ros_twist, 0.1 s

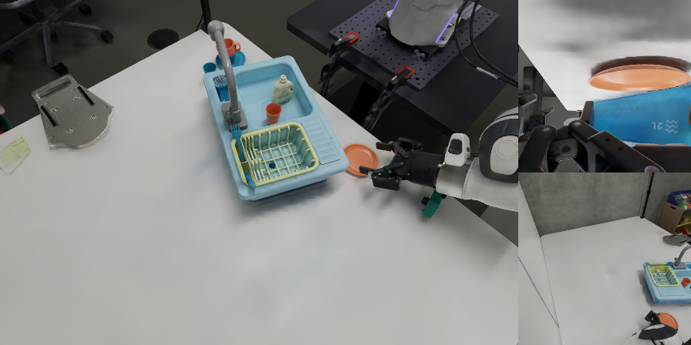R 360 155 38, 14 -86 -50, 99 16 0, 88. Camera 818 228 657, -32 -33 -89, -73 68 1

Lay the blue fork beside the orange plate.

twist: {linear: {x: 0.039, y: 0.003, z: 0.184}, angular: {x: 0.11, y: 0.02, z: -0.07}}
gripper: {position: 0.088}
